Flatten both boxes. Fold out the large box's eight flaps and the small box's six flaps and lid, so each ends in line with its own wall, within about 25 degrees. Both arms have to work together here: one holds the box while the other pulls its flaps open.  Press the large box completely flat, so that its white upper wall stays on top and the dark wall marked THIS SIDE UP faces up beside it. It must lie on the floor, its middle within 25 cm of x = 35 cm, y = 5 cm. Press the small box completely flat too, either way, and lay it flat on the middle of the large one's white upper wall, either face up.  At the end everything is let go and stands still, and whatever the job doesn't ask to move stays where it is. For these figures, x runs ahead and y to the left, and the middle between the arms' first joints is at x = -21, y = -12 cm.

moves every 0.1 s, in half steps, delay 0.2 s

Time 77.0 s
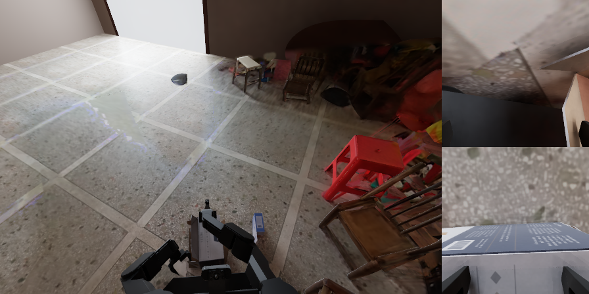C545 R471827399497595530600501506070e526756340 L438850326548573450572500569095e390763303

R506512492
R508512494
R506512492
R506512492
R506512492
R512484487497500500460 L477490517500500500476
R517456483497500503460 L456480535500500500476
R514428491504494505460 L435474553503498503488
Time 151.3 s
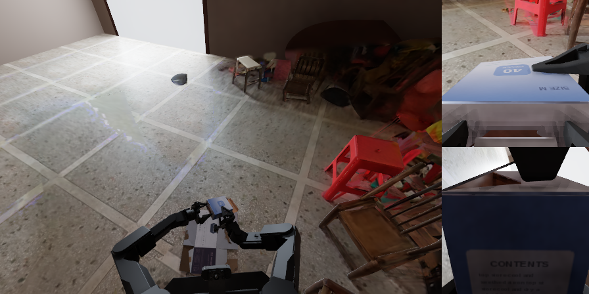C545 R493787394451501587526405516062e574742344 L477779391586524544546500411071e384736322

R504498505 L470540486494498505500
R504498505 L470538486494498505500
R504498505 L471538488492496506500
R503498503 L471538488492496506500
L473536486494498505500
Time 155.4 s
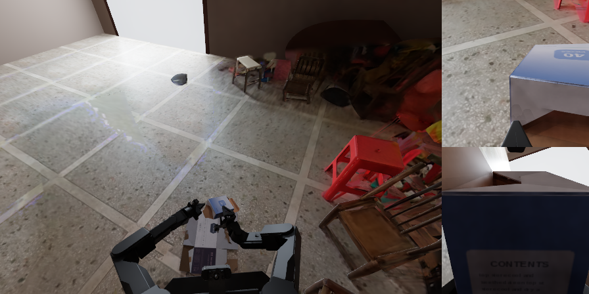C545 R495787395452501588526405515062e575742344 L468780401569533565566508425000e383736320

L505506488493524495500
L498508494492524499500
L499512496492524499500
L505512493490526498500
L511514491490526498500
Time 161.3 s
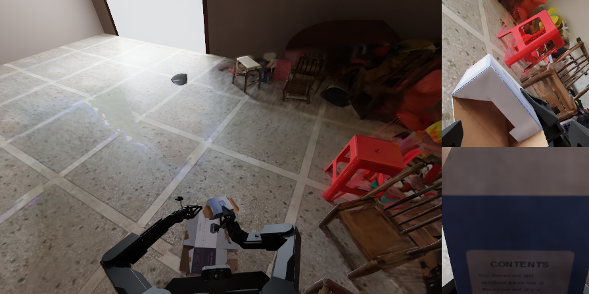C545 R494787395452501588526405515062e575742344 L464772389587515546528407477079e379742310

L551480499455494462500
L581472518493500477500e578592500
L583482530504504492500e576556528
L575492533501500492500
L569516529
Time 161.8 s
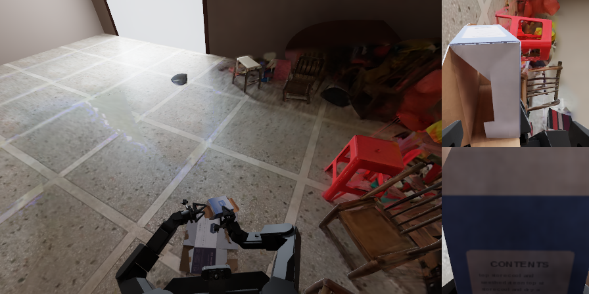C545 R494787395452501588526405515062e575742344 L475771391589511544510401505079e387759305

L542506519e544522518
L523488512e528516508
L512464508503500495500
L514466501
L514464501e515510503
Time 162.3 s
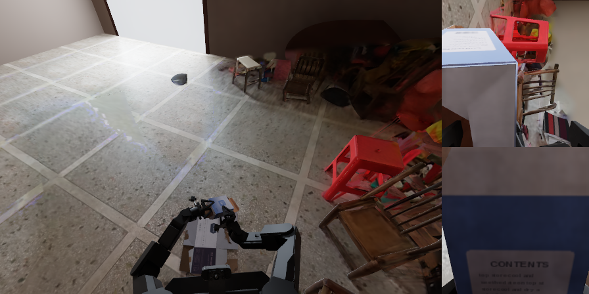C545 R494787395452501588526405515062e575742344 L483775395589514544512401507079e397765309

L516466500506504495500e516510500
L506462495505502493500
L496462485505504496500
L489450481507504496500e500516479
L486440480508504494500e505522475
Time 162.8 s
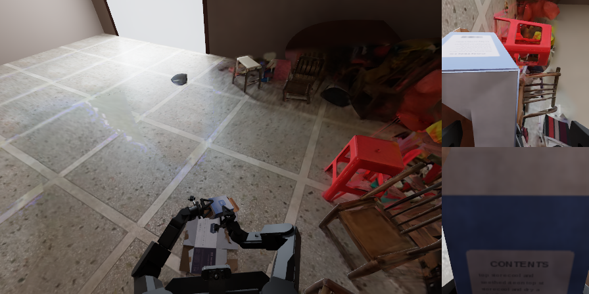C545 R494786395452500588527405515062e575741344 L481774395588516545513401510080e397767307

L496434485508502491500
L506438485508504494500
L510444487509506495500e516512497
L511452491509504498500e524518498
L517464496505502493500
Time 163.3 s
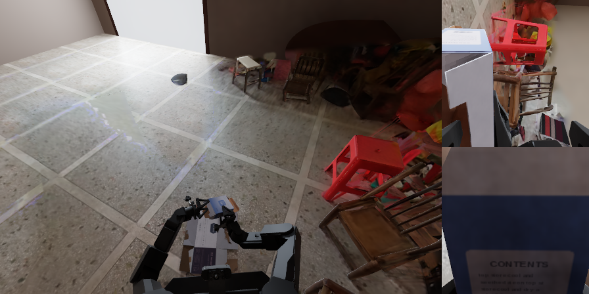C545 R494787395452501588526405515062e575741344 L475766392588516544513401508080e396769303

L521482490503506497500
L500490484
L485488479
L478490477
L476490481e502516475
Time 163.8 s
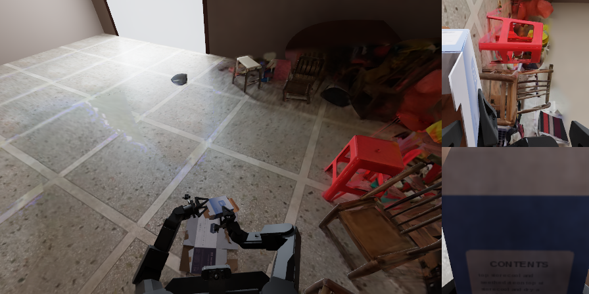C545 R494787395452501588526405516062e575741344 L474763391589513544511401508080e398771302

L489486483e513520478
L500482487505500493500
L506484485505504496500
L501486486
L497486487
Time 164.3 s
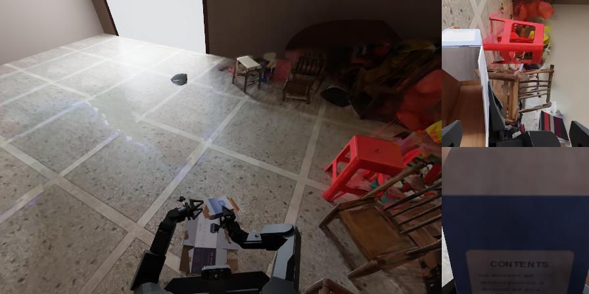C545 R494787395452501588526405516062e575741344 L468764389588514545512401508080e396772297

L494486487e508510488
L498488488e511512491
L506486495
L518484493503504497500
L518486493
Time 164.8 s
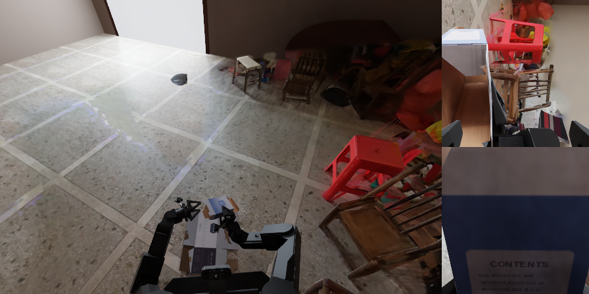C545 R494787395452501588526405516062e575741344 L464764388588514545511401508080e396774295

L518486493504504499500
L518486493504504499500
L512488495
L506494498
L504496499
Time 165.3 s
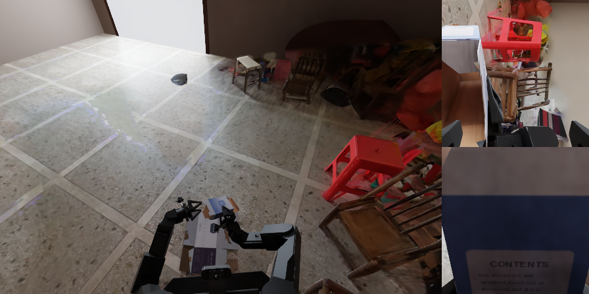C545 R494787395452501588526405516062e575741344 L466762387589513544511401507080e397774295

L503498500
hold
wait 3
L500498500541506518500
L500500500582510538500
L496516498583512543500
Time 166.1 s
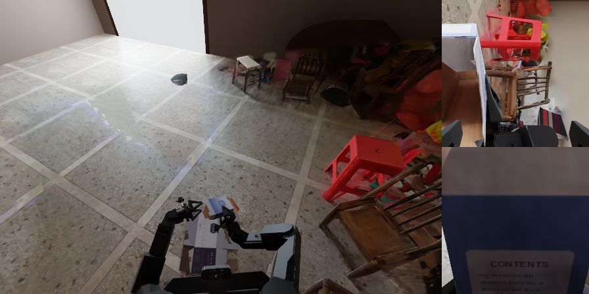C545 R494787395452501588526405516062e575741344 L467760387589510544517402489080e396773295

L482530507579508544500
L479526512580506545500
L480516514581506544500
L479506518584506541500
L477506517584508541500
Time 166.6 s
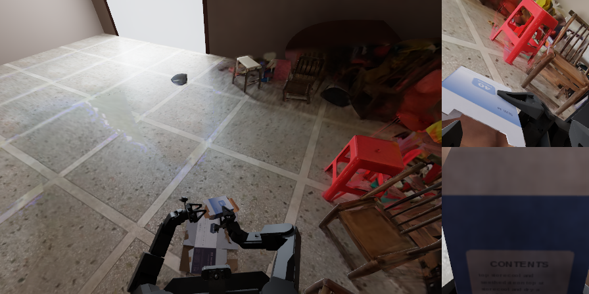C545 R494787395452501588526405516062e575741344 L470761384590511542543459419080e394771296

L475516523546488527500
L475518529509468508500
L491532508504468507500e512530458
L508540494502474506500e518534456
L505534496504474507500
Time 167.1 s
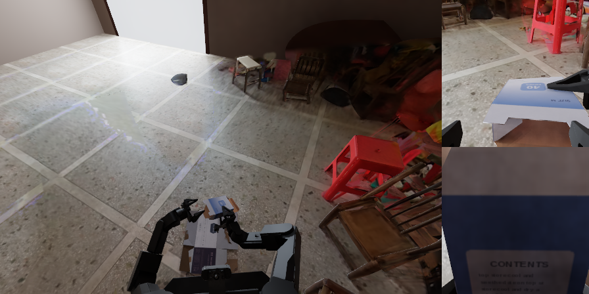C545 R494787395452501588526405516062e575741344 L465767390579516559559505420080e395772295

L504528502504470505500
L501530502504470505500
L500530503504472505500
L517526523501484502500
L535520541
